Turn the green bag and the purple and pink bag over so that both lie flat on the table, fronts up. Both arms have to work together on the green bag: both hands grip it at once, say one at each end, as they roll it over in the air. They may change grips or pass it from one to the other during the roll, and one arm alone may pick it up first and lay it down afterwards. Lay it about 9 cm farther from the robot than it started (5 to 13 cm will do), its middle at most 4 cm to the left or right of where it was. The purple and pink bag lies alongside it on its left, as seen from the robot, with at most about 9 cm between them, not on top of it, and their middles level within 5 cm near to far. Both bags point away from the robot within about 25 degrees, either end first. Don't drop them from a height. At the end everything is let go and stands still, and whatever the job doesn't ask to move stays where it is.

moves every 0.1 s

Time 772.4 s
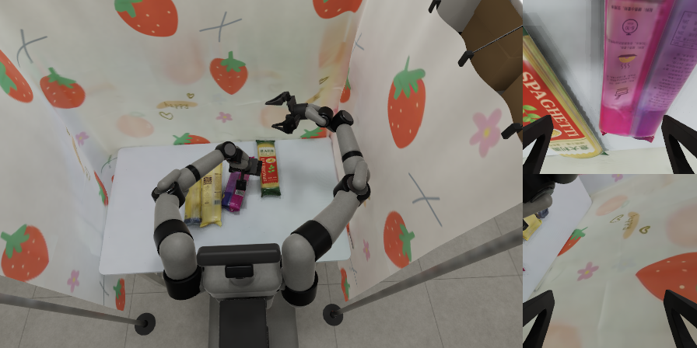C561 R509727437409537519473413540090e567705350 L486806423506597524401502517090e430724355

L485496500501504501500
L488496501501504501500
L489497501502503501500
L491497500501502501500
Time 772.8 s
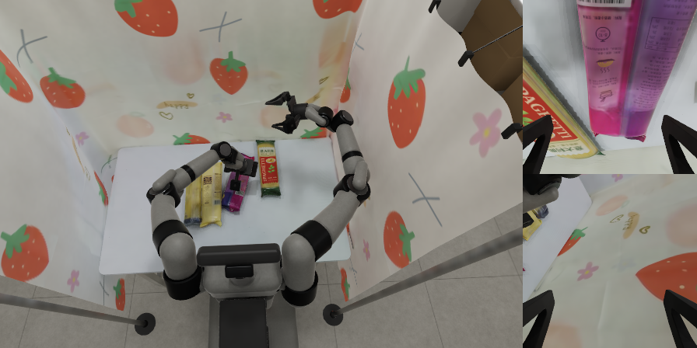C561 R509727437409537519473413540090e567705350 L482805422507597525402501521090e426723354

L492498501501502501500
L492497502
L492497501501502501500
L492497500501503501500
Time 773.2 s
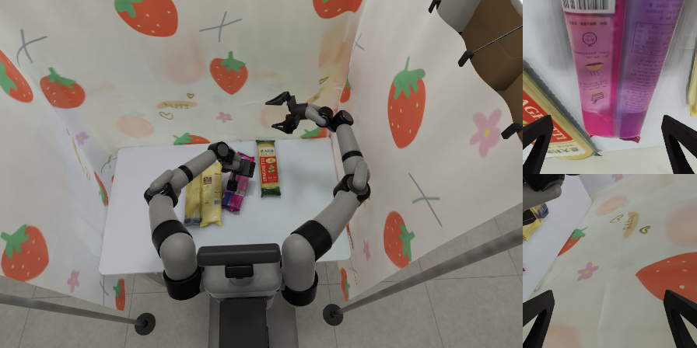C561 R509727437409537519473413540090e567705350 L479805422507597524403501522090e425723353

L495497501
L497498502
L499498502
L499498502
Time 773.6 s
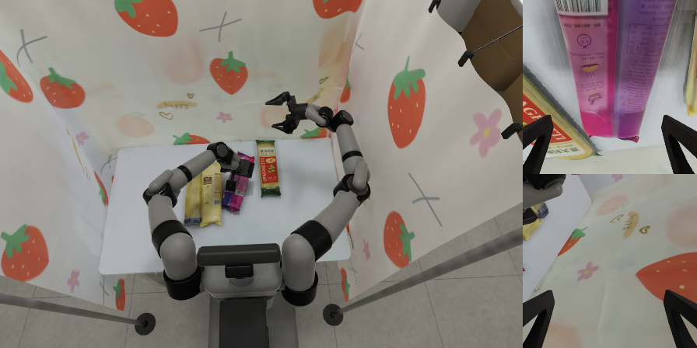C561 R509727437409537519473413540090e567705350 L478805422507597525403501524090e424722353

L499497501
L499498501
L499498501
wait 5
R498502498 L498515501
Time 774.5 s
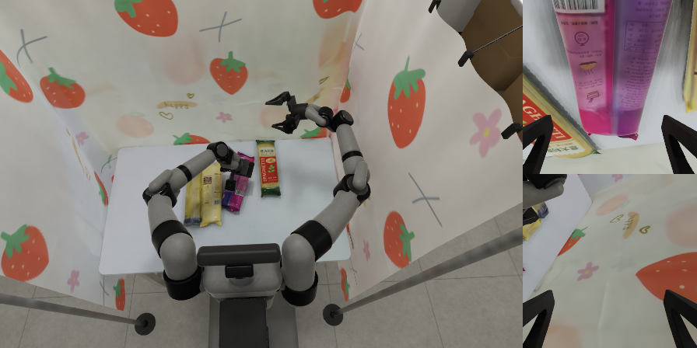C561 R509727437409537519473413540090e567705350 L478805423506596526403500525090e425723353

R498503497500499501500 L496530502500499500500
R498502498 L497527499
R497502497 L504525499
R496505495500499502500 L506524506
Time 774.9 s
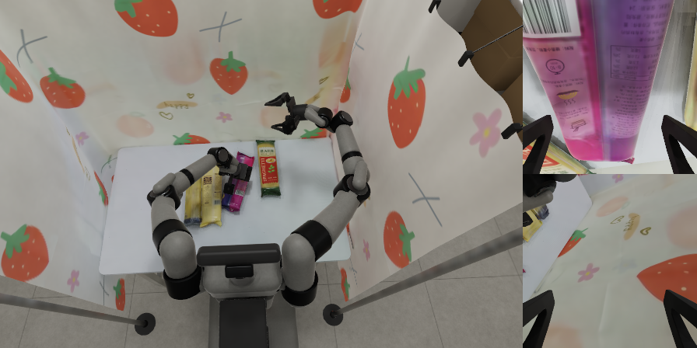C561 R508727437408536518474412540090e567706350 L475815423505597525403498525090e427727353

R494506494500499503500 L507524507
R495509493499499503500 L507523502
R494511492499498502500 L504515500499499499471
R494510492500498503500 L503507499499499499471
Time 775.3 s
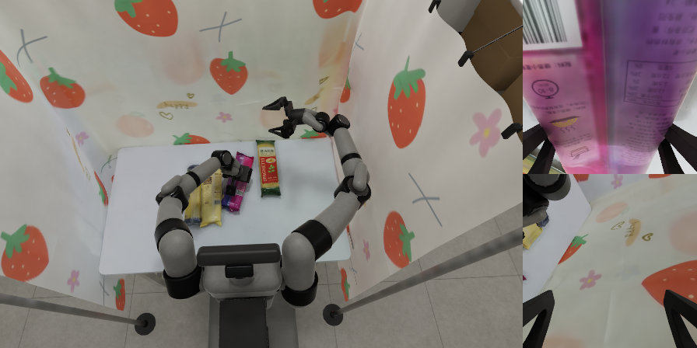C561 R506731435407533516476412540090e568707349 L477821424506597525403499525077e431731354

R493510491500498503500 L501486502500498499484
R493511490499498503500 L501471502500498498485
R496507493 L502472503501499498485
R497506494500499502500 L499466508501497495490
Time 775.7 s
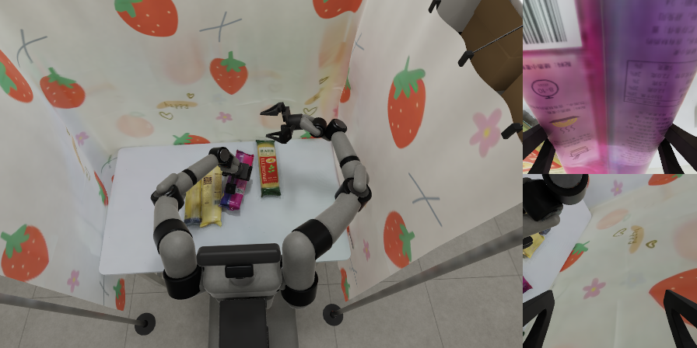C561 R504734432406530514478411541090e569709349 L478815423508597524403503524077e428727353

R496506493500499503500 L499463504498495491490
R495507493 L498465506499495491490
R494509492500498502500 L496470509499493489490
R494509492500498503500 L497476505497492485490
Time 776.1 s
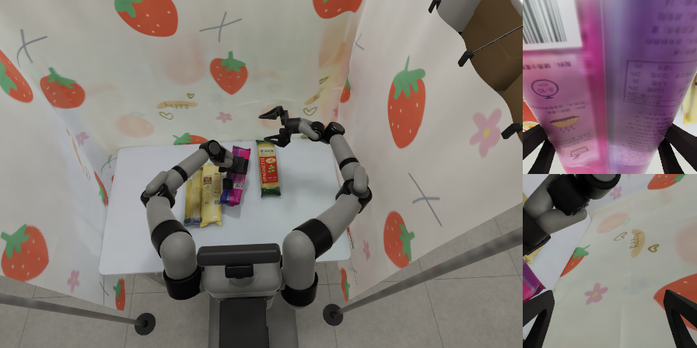C561 R502737430405528513480411541090e570711348 L476804424519596521403516516077e422723352

R493510490500498504500 L497478504496491482490
R492510489500498504500 L498479504496491481490
R492510489499498503500 L499481502496491481490
R493511490499498503500 L499480503496491481490
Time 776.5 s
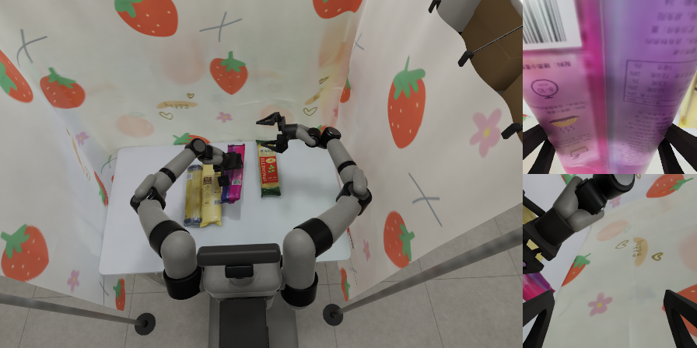C561 R500741426403524510482410541090e570714348 L474798423539590519408539504077e415723348

R493511491500498504500 L499479504496491481490
R493511490500498504500 L499477505496490481490
R492510490499498504500 L500477504495491480490
R492508490500498504500 L499477505496491480490
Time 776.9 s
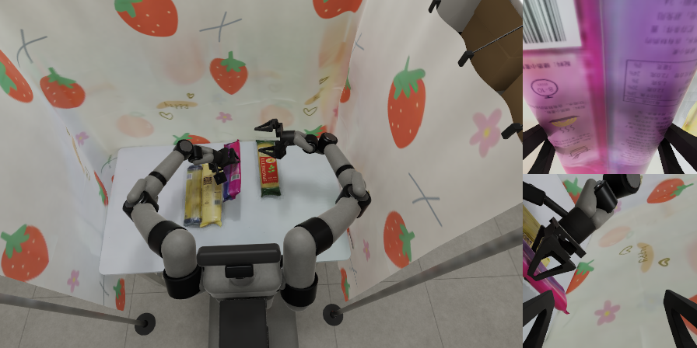C561 R498746423402520508485410542090e571717348 L472791424557580520420560491077e410724345

R492508490500498504500 L497478505496491481490
R491510489499497504500 L496479504496490481490
R492509490500498504500 L498477504496491480490
R491509490500498504500 L499475505496491480490
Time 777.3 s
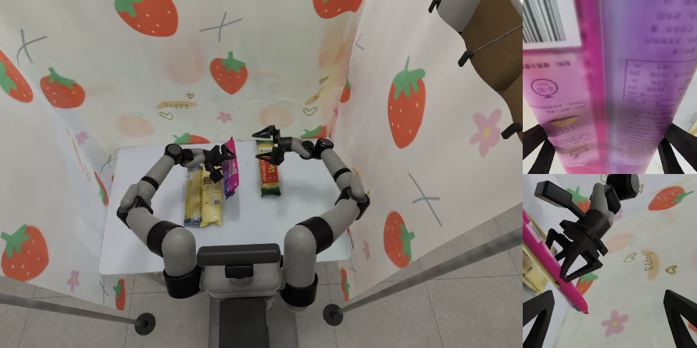C561 R495751419402517505487410542090e571721347 L470785423572565523438576478077e406725341

R491508491500498504500 L498475506496490480490
R492507492500498504500 L497475506496490480490
R491506490500498504500 L496475506496491480490
R491506491500498504500 L496474506497491480490
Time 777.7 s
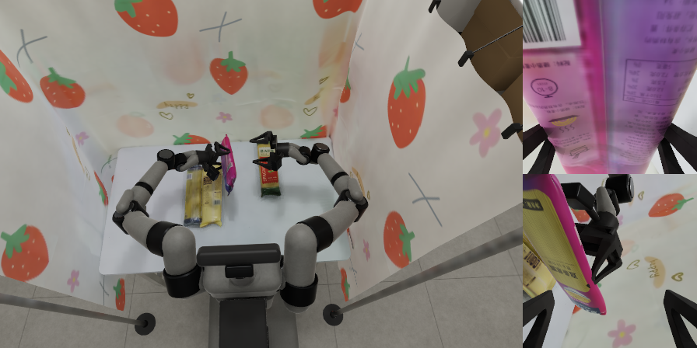C561 R492755416401513503489410543090e571725347 L468779424583548528461586467077e403727338

R493506493500498504500 L496474506497490480490
R494505494500499504500 L497475505496490481490
R484503496 L496477506496491482490
R477501499 L497479505497493484490
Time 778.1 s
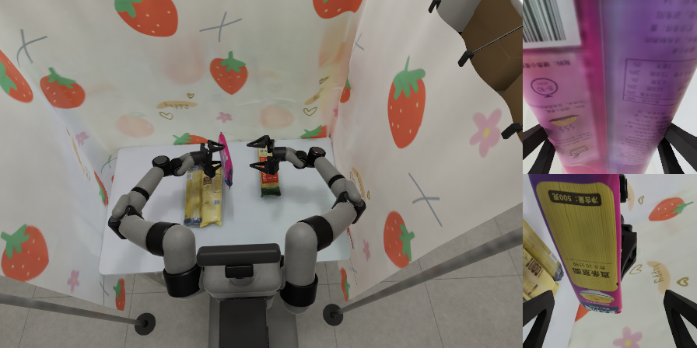C561 R488758414401510502492410543090e570728347 L467772424588530536486590459077e400728335

R474498500 L497482504498494487490
R484497499 L499485504500496491490
R488498500 L500487505500497493490
R488499501 L500488505500497493490
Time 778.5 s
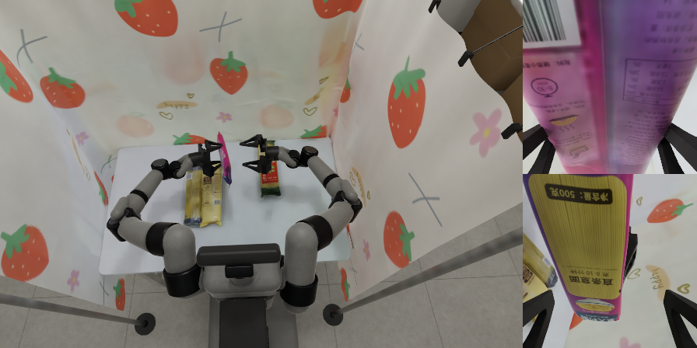C561 R482758414400510502492410543090e568729348 L466770424589523538495590457077e399729334

R487499500 L499487505500496493490
R488498499 L499487505500497494490
R491499499 L499488505500497494490
R491499499 L499489505500497495490
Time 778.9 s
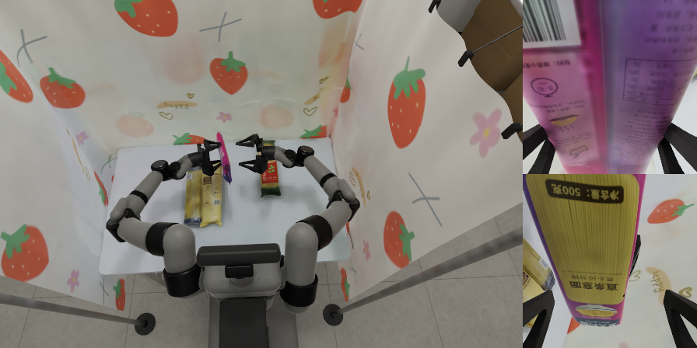C561 R479758415400509502492410542090e566730349 L466769424589520540500590456077e399729333

R491500498 L499489505500497495490
R491499498 L500488505500498495490
R492499498 L500488505500498494490
R494499498 L500490505501498495490
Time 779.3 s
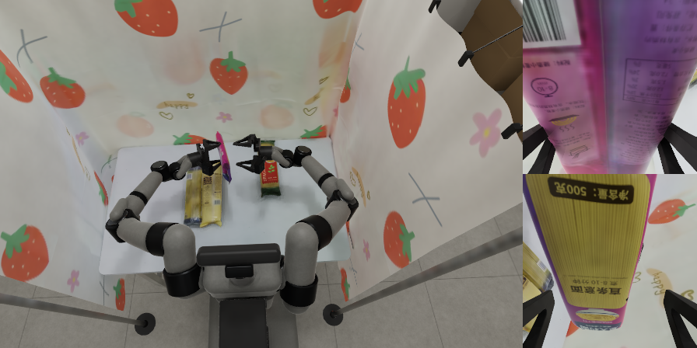C561 R476758415400509502492410542090e566730350 L465768424589518541503589455077e398729333

R496499498 L500491505501498496490
R498499499 L499491505501498497490
R498499499 L499490505501498497490
R498500499 L500491504501499498490
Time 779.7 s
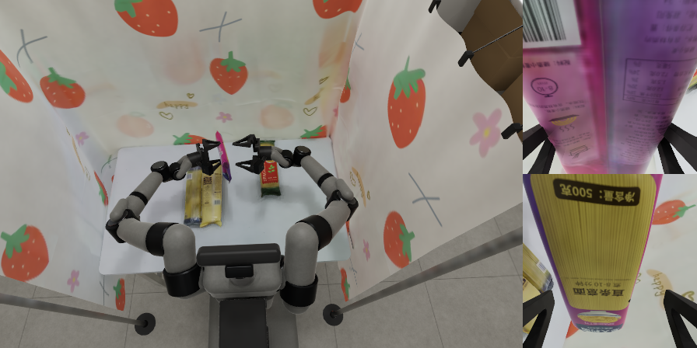C561 R476758415400509502492410542090e565730350 L465767425589516542505589456077e398729333

L501494503
L500497502
L500498501
hold
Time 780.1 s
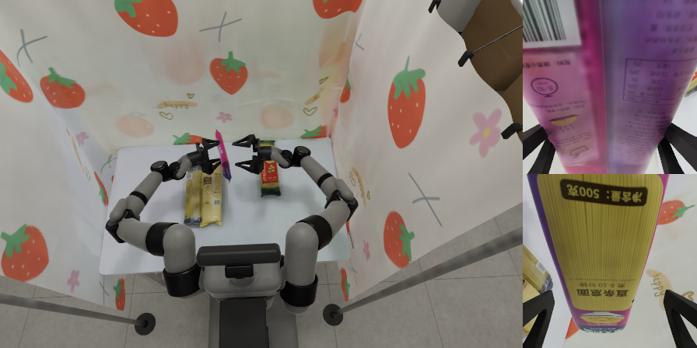C561 R476758414400509502493410542090e565731350 L465766425589515543506590456077e398729333

hold
hold
hold
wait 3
R492504498
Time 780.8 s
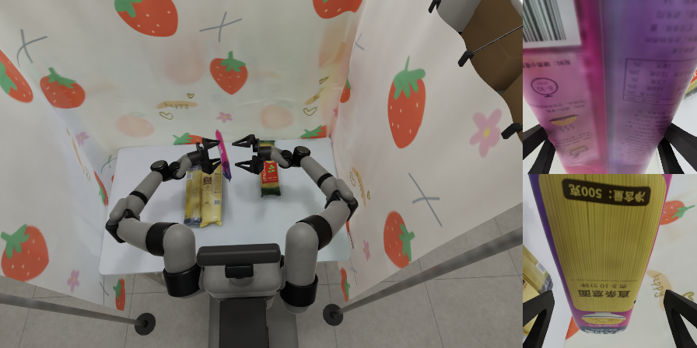C561 R475758414400509502493410542090e565731350 L465766425589515542506590456077e398729333

R484509496
R478508496
R477504499
R481499502
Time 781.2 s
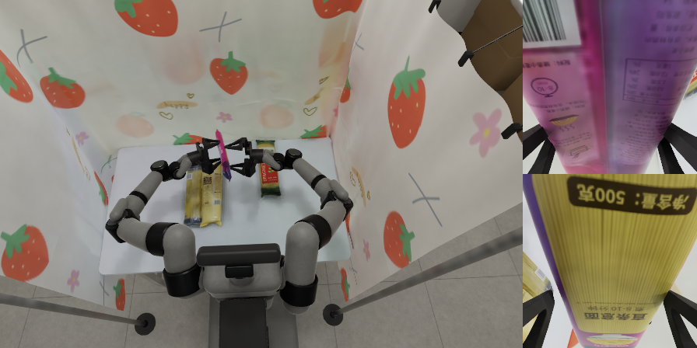C561 R467760413400509502493410542090e562734351 L465766425589515542506590456077e398729333

R485500502
R493501501500500500470
R498501501500500500470
R502502502499500499484
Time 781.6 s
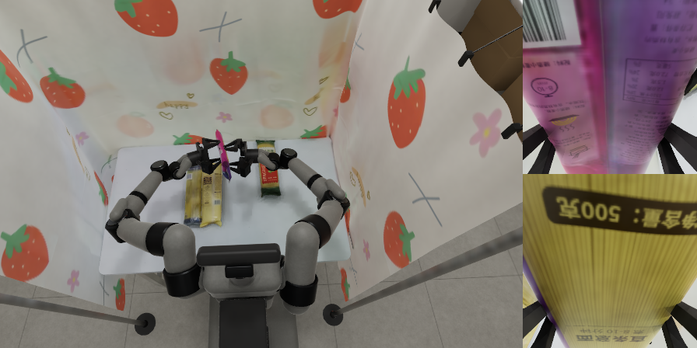C561 R463760413400508501493409542077e560734352 L465766425589515543506590456077e398729333

R502502502499500499483
R503502502500501499483
R503503501 L500500501500500500515
R502501502 L500500500500500500515
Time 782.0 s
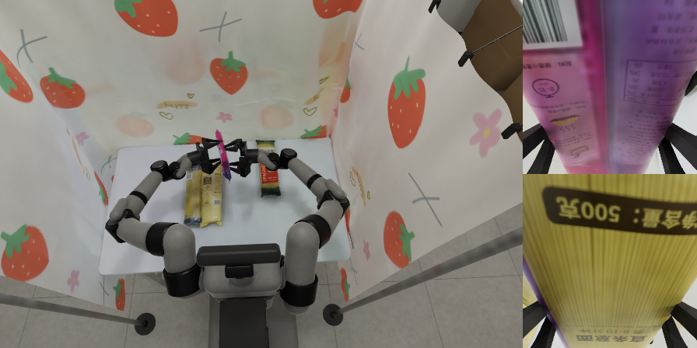C561 R463761413400508501493410542077e560734352 L465766425589515543506590456083e398729333

R502501502 L499500501500499500512
hold
hold
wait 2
R504499500 L494500497
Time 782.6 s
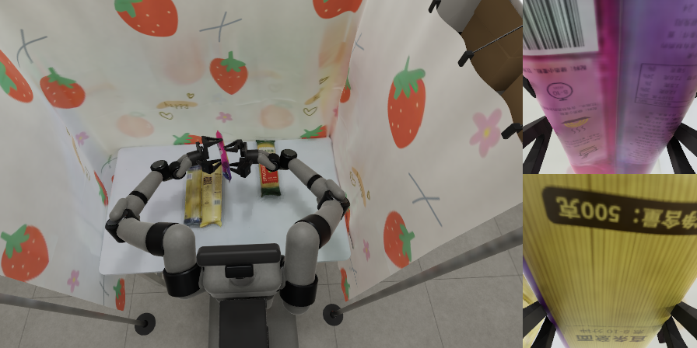C561 R464761413400509502493410543077e561734352 L465765425589515543506590456091e398729332

R508499499 L488499494
R515500499 L477498491
R521499499 L469498490
R515505501502499494490 L476502492
